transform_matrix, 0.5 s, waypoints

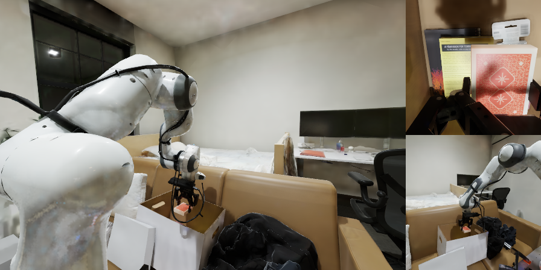R 588 160 258, -13 13 -98, 0 99 13, 64. Camera -121 -304 721, 90 44 -8, 44 -90 -1
matrix: -0.992 -0.002 -0.127 0.588 -0.018 0.992 0.127 0.160 0.126 0.128 -0.984 0.258; gripper: 0.064

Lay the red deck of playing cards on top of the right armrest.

matrix: -0.994 0.019 -0.103 0.528 0.009 0.995 0.095 0.107 0.105 0.093 -0.990 0.320; gripper: 0.024
